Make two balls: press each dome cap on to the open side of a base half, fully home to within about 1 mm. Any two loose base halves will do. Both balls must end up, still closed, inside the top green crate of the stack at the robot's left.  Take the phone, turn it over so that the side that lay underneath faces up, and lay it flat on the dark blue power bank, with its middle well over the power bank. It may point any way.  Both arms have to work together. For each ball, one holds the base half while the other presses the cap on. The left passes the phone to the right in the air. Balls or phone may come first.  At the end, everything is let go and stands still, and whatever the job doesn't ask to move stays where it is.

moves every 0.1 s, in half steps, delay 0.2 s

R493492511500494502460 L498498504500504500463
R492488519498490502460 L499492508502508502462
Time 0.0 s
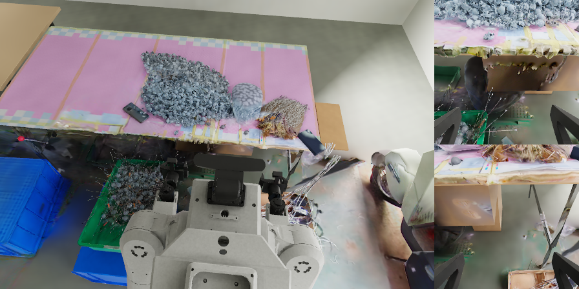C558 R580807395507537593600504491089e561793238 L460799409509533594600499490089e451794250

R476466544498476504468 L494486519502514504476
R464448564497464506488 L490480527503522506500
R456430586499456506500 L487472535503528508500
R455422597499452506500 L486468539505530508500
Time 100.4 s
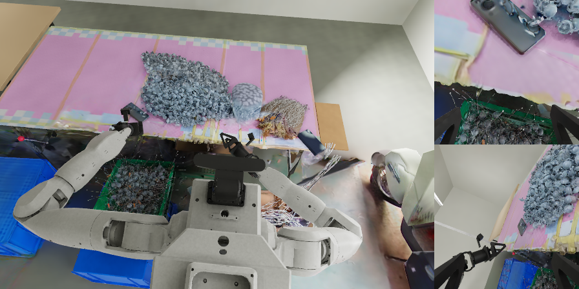C558 R517762423436496576528592528089e634772310 L398785451489578562599501516089e360729320

L463514670495442494500e635610662
L466518672495440494500e627556675
L476526659493442495500e601490678
L479526648493442495500e589442681
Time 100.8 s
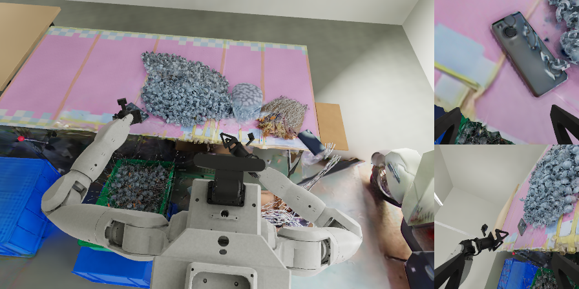C558 R517762423436496576528592528089e634772310 L392786467477578559594501535089e370742332

L473522645493440495500e587418681
L461516646494436499500e593406686
L459512640494436499500e597408680
L456508635496438500500e602412671
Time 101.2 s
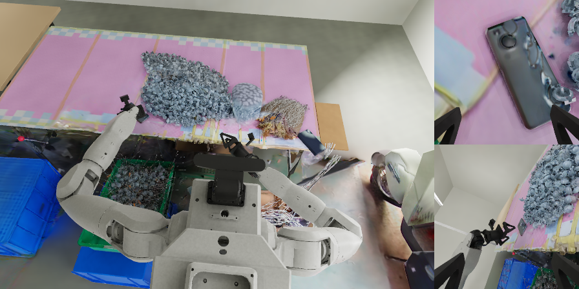C558 R517762423436496576528592528089e634772310 L392793477473581553588499547089e377744345

L461500620496444500500e594422654
L460486606498450502500e586430633
L460474590500458504500e570438608
L465464574503466506500e556448585
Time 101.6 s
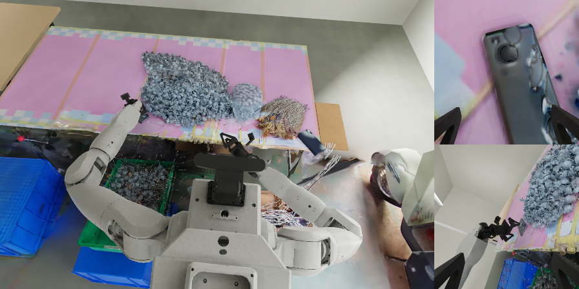C558 R517762423436496576528592528089e634772310 L391799485468583546581499558089e383740356

L471462557504476504500e542460560
L482464540504484504500e528474538
L494476519502494502500
L506492503
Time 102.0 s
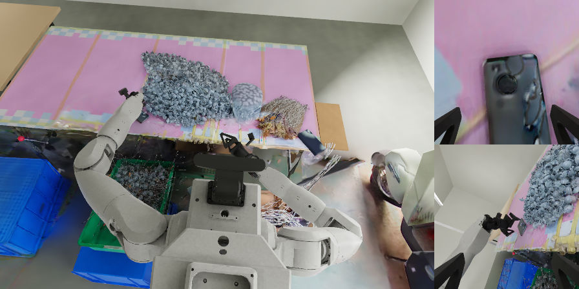C558 R517762423436496576528592528089e634772310 L386796495459582540571500571089e390734367

L500506496
L498506496
L498504496
L498502496
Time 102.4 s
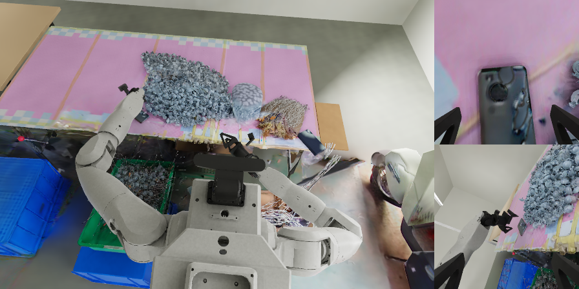C558 R517762423436496576528592528089e634772310 L387794497459582541571500570089e392732369

hold
hold
hold
hold
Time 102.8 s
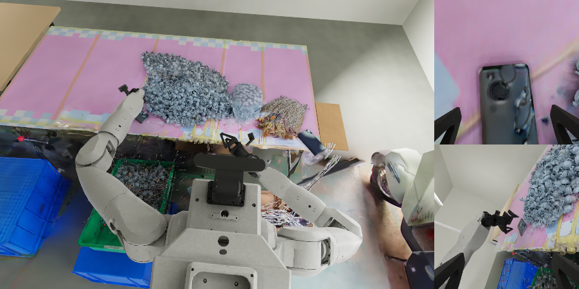C558 R517762423436496576528592528089e634772310 L387795496459582540571500570089e392732369

L498508502500498498500
L496514504498494496500
L497528506495490492500
L503538510495488490500
L511540509495494492500
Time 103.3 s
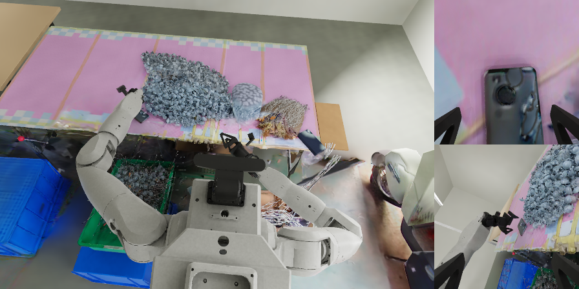C558 R517762423436496576528592528089e634772310 L384796496459583538568500573089e393732369

L513534507498498496500
L508528503e520526502
L504522502e516526499
L504522498
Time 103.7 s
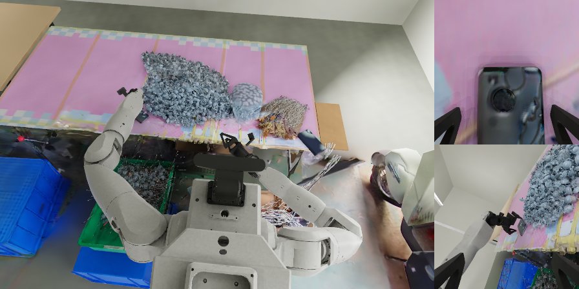C558 R517762423436496576528592528089e634772310 L385802497461585534565499576089e398735373

L506520495
L506510499500502500460
L504506502500502500460
L504506502500500500460
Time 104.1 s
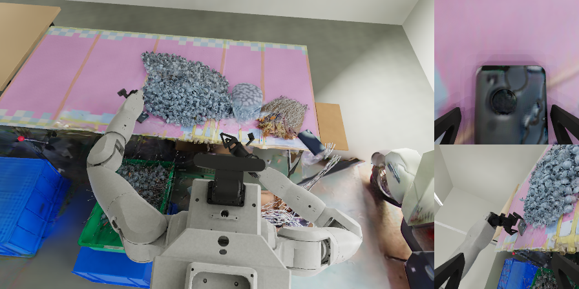C558 R517762423436496576528592528089e634772310 L385804497460585534564499577082e400737372

L504506502500500498460
L504506500500502498460
L506506499500502500460
L504506500
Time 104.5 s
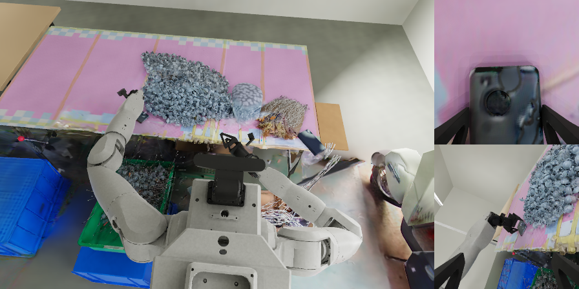C558 R517762423436496576528592528089e634772310 L384804497460585534564500577070e400737373

L502504500
L504504500
L504504500
L502504500
L502504500
L502504500
L504504500
L504504500
L504504500
L504502500
L504504498
L502504498
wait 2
L500502496
L497502494
L491502487496500500490
L486502481494498503490
L479502472494498503490
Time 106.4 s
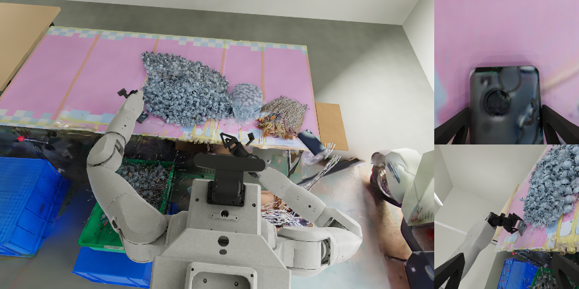C558 R517762423436496576528592528089e634772310 L385804497461585535565499576070e399737372

L473500464
L466500459
L460498459
L458492460496500502490
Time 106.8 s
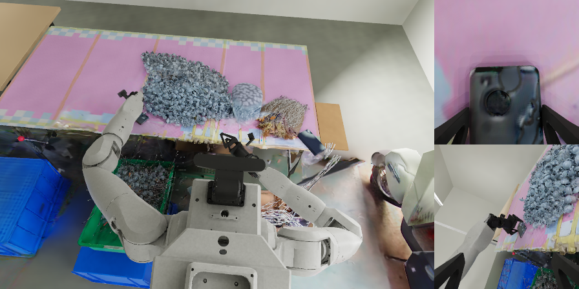C558 R517762423436496576528592528089e634772310 L385804494462585535566499575070e395736370

L456484458496502504490
L459478464498502502490
L463470473500502502490e465496465
L472468484e478500476
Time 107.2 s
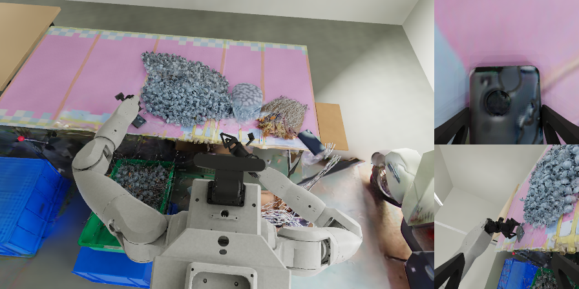C558 R517762423436496576528592528089e634772310 L382804487464586536569498572070e387734363

L479472492502500504490
L486474499
L486472505
L489474507
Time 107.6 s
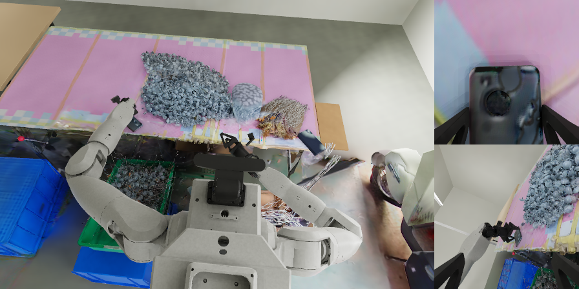C558 R517762423436496576528592528089e634772310 L379804484465587536570499571070e383735359

L487474507
L487474507
L487474507
L489476509
L493480507
L498490504
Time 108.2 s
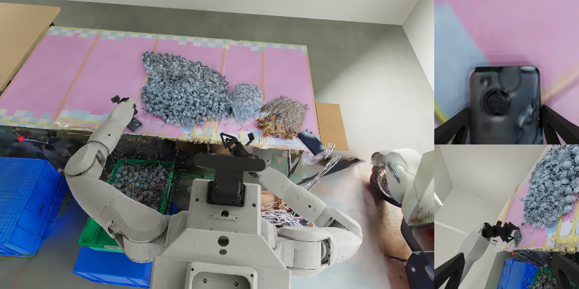C558 R517762423436496576528592528089e634772310 L378803484464586536570499571070e383734359

hold
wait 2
R502500500 L502494498500502500490
R504500502 L502488496500504500490
R512500503500500502500 L505472489500510500490
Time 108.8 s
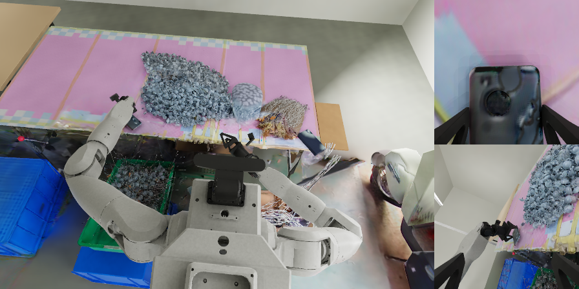C558 R517762423436496576528592528089e634772310 L378801485464586537570499571070e383733359

R518498502 L505456486500514500490
R524500502498502502500 L520440482504518496490
R526502502 L534432479505520489490
R524502504496502502500 L562430472508524481490
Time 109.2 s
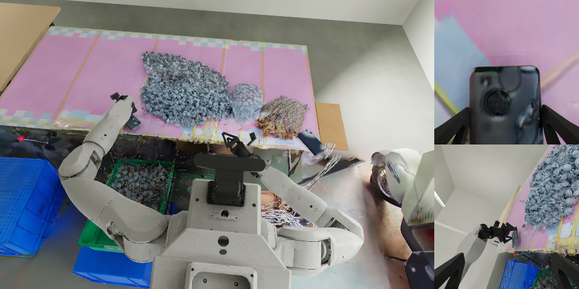C558 R520761424436495577526592528089e635772309 L380796482467586539575499566070e379731356

R524500504 L582432470512528477490
R524500502498500502500 L595434467512528473490e463488451
R524500500 L601440463509528471490e470494455
R526502502498500502500 L609454462509528467490
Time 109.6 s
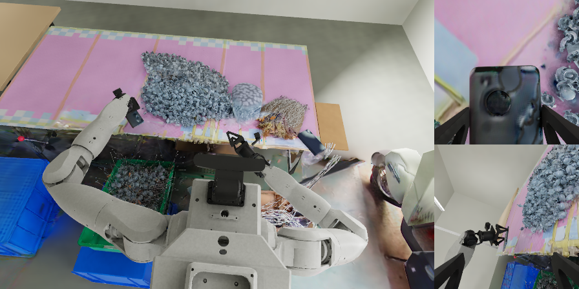C558 R525761425437495578525593526089e638770307 L393781478485586549585486551070e371725348

R526502502496502502500e507498483 L613478458507528469490
R526502502e507498483 L620478469509526467490
R522504500496500502500 L622482477509524465490
R522504500 L629484480509524463490e510538495
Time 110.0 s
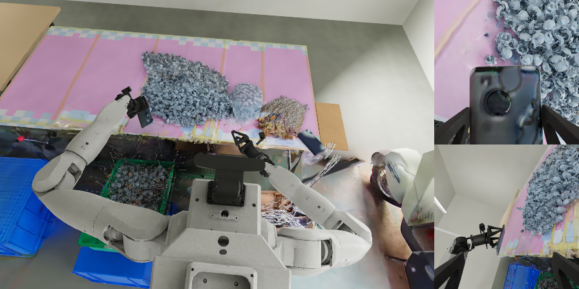C558 R532760426439494579524594525089e640768305 L417771471517582555587461530070e367725341

R524502502498500502500 L631490480509524465490e516552499
R526500504 L646498477508526459490e522562502
R526502504498502502500 L665516465506528455490
R526504502e502502482 L660516465504526457490
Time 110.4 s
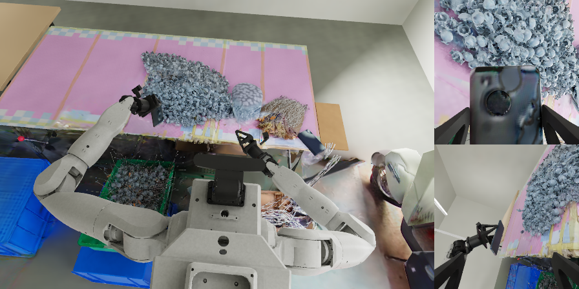C558 R535760426438494579522595524089e642767303 L435764470538572558581443517070e367728340

R526504502496502502500e500504480 L642506471505522461490
R524508502 L635484482508518459490e549584510
R522508500496500502500 L637480481510518457490e563600508
R526504504 L650490476510518453490e577612507
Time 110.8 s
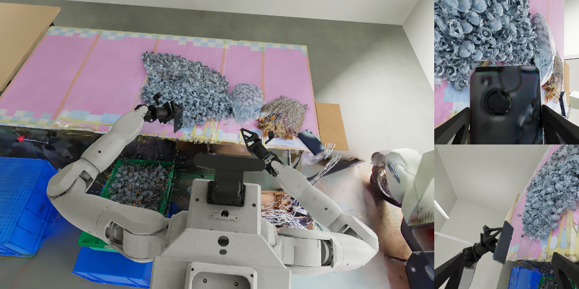C558 R541759427440494580520595523089e644766300 L465765464566554552563422501070e375741342

R529502505496502502500e500504482 L665510465503522449490e587614508
R526502504e496510480 L665512463504522451490e597612507
R524508500 L658494469505518449490e605608506
R510512503496498502500 L653478478507514447490e615602506
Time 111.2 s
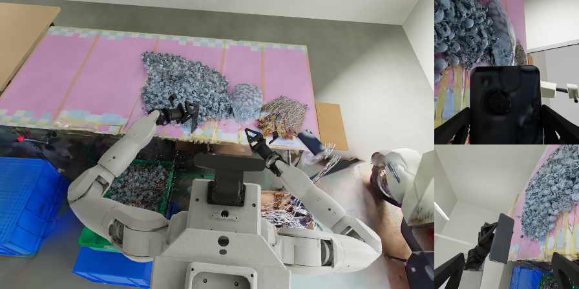C558 R547758428441494581520596522089e645765298 L490765460583531545540409490070e387757344

R511506511 L656476476507514445490e627600502
R500500522e474528506 L664482471507514445490e641598499
R489496531500502502500e461540514 L672484468507514443490e652594498
R475496532 L662480471507512445490e650582496
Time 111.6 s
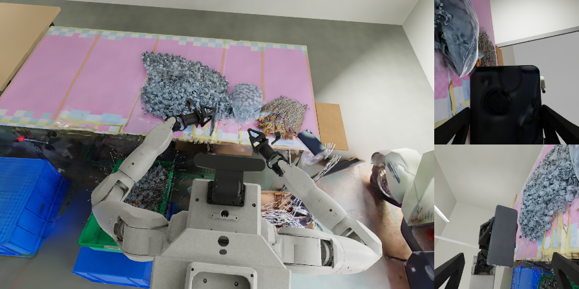C558 R549760429440496580520596520089e643767297 L512762458591507541515403483070e404772345

R466506527 L654478472507510445490e648570498
R480498524 L622478477506508455490e620552497
R492488521e475520512 L591484482503506468490e590536498
R495492511e480516504 L551490487500504482490
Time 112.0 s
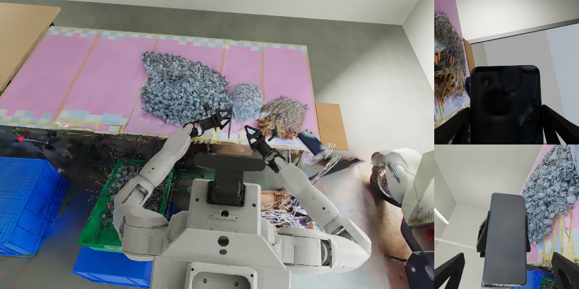C558 R544761434441495581518597519089e638772300 L533760455592482536490403478070e422782345

R496500504 L517490492499502492490
R494508497 L494490503
R498506500 L494492503
L500494498
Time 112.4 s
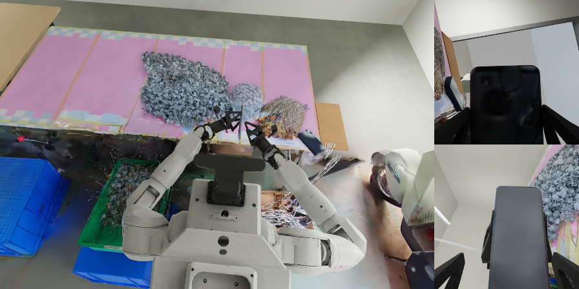C558 R545758436441494581518596520089e635774301 L540759453591477534483404479070e431786344

L500492498
L500492498
L500494498
L500496498
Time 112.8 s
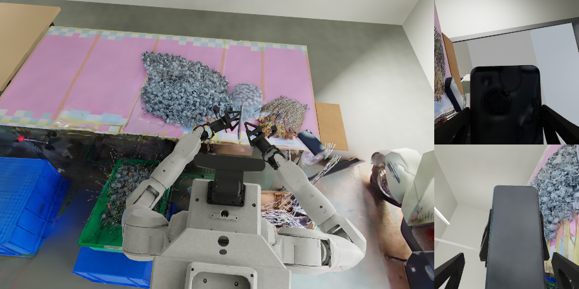C558 R545759436441494581518596520089e635774301 L540759453591476534483404479070e430786344

hold
hold
hold
hold
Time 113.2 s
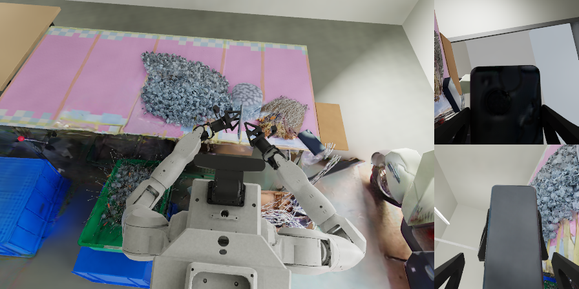C558 R545759436441494581518596520089e635774301 L540759453591475534482404479070e430786344

R496502504
R495504509498498500500
R490506517
R486502525
R481498530e464524523
R477498530500498500500e460526524
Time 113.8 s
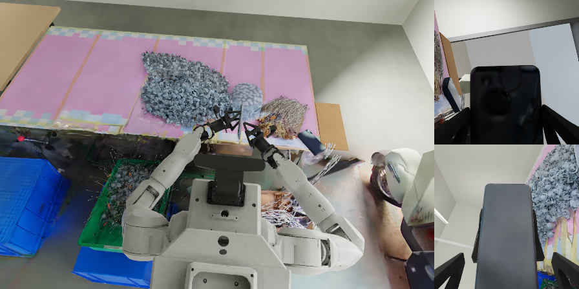C558 R543761438441496580518597519089e633775303 L540759453591475534482404479070e430786344

R476496526
R482494526
R490492517
R495494511
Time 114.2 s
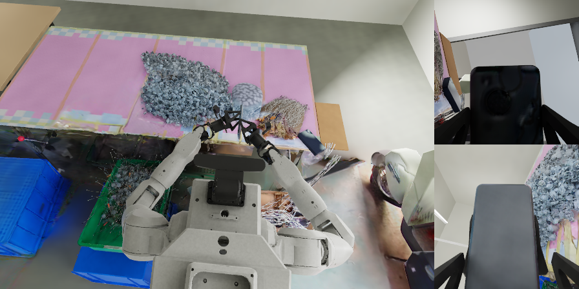C558 R539762443440496580518597518089e627779307 L540759453591475534482404479070e430786344

R498498504500500500460
R498498502500500500460
R500498500500500500460
R500500500500500500460
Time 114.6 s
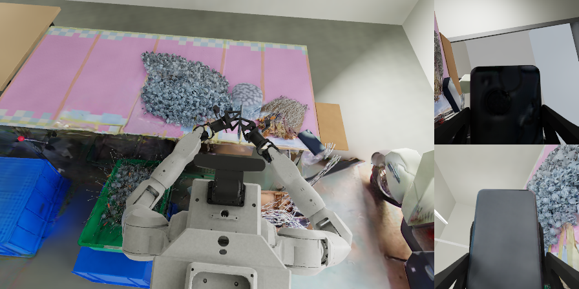C558 R538761445440495580518597519070e626779309 L540759453591475534482404479070e430786344

R500500502500500500460
R500500500500500500460
hold
hold
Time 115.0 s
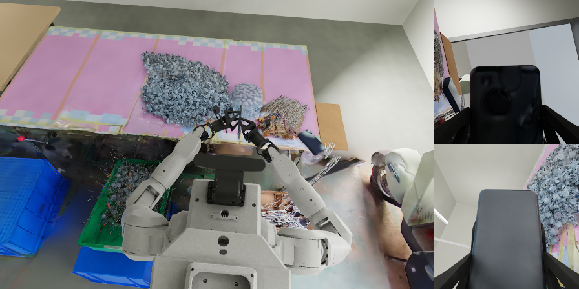C558 R538761445440495580518597519070e626779309 L540759453591475534482404479070e430786344

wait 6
L500498500500500500521
L500498500500500500521
L500500500500500500519
L502506502
L500508502
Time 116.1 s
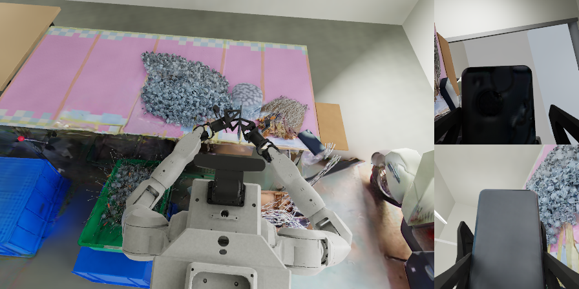C558 R538761445440496580518597518070e626779309 L540758453590474534481404479088e430786344

L500508502
L500506502
L500506502
hold
R504498500
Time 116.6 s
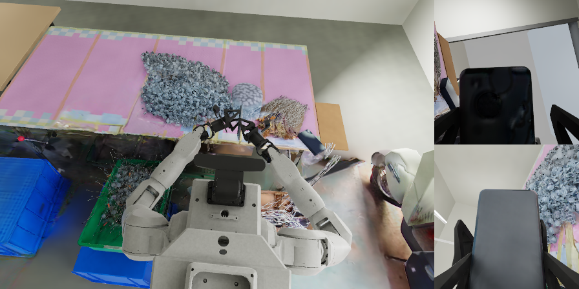C558 R538762445440496580518597518070e627779309 L540758453590474534481404479089e430786344

R508498499 L498502500
R524496498498500498490 L492504501
R538494499498502496490 L488504501
R568498498495504484490 L482506504
R586498498490504475490e546466480 L480504504
R606498498487504463490e558454479 L480506502
R616498499484506459490 L480506502
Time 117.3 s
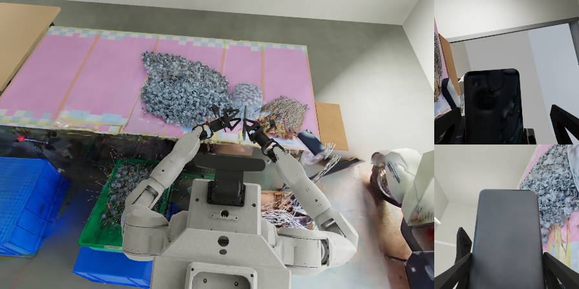C558 R549763444440507580528595512070e633774307 L537758453591475534482404478089e429785344

R618504495482506455490 L476504498
R625494501484510455490 L474504496
R627486504486512455490e547444492 L471506493
R623488503486510455490e536454495 L473504486
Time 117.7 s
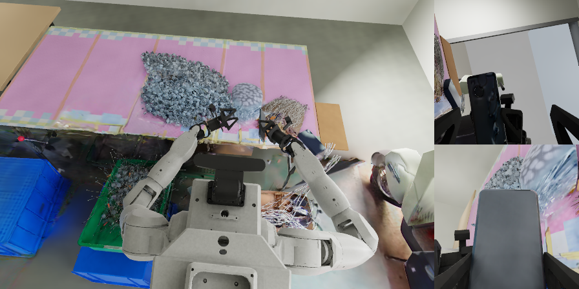C558 R569765444448531580552585500070e644764304 L534758454590475534482404478089e427785344

R619498501486512457490 L470500485
R618510497482516455490 L466502483
R629510502484518453490 L466502483
R629506506488520453490 L468502483
